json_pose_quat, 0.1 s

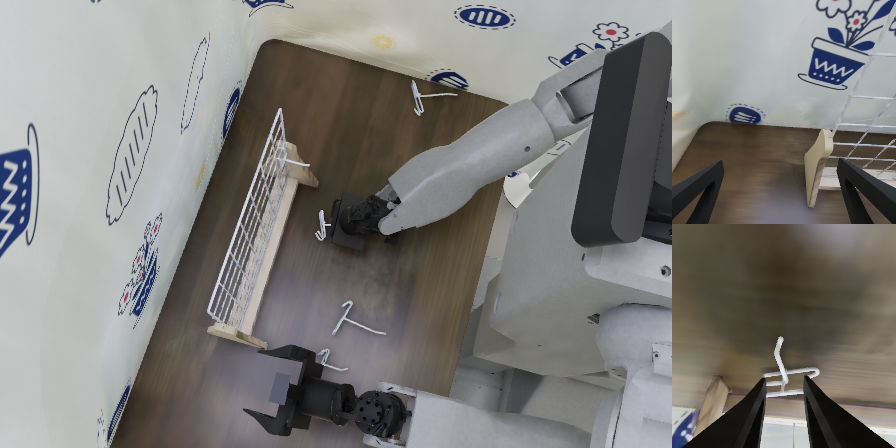R 419 -83 34, 42 -4 -90, -6 100 -7, 30. L 445 260 278, 92 3 -38, 4 -100 2, 89. Camera 311 264 1431, 7 -24 -97, -96 -28 0
{"right": {"position": [0.419, -0.083, 0.034], "rotation": [0.216, -0.036, 0.975, -0.027], "gripper": 0.030}, "left": {"position": [0.445, 0.260, 0.278], "rotation": [0.002, -0.830, -0.022, -0.557], "gripper": 0.089}}

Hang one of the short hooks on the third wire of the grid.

{"right": {"position": [0.422, -0.085, 0.028], "rotation": [0.218, -0.036, 0.975, -0.027]}, "left": {"position": [0.446, 0.259, 0.280], "rotation": [0.002, -0.830, -0.021, -0.557]}}
